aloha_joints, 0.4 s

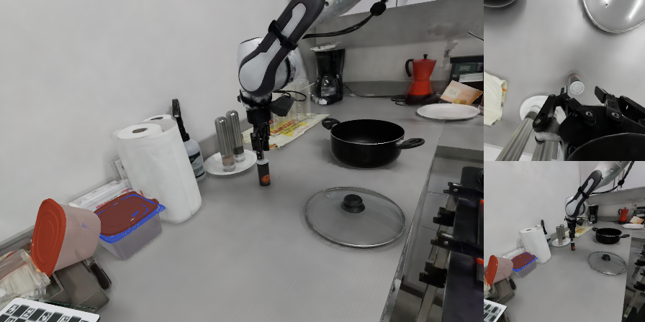R joints 2 43 -4 -92 2 134 -21, 693 -11 122, -2 0 -100, -33 94 1, 68. Camera 234 589 483, 61 -65 -45, -77 -62 -14
[0.034, 0.745, -0.066, -1.599, 0.042, 2.343, -0.366, 0.78]

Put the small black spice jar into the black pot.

[0.029, 0.834, -0.060, -1.552, 0.048, 2.398, -0.369, 0.78]
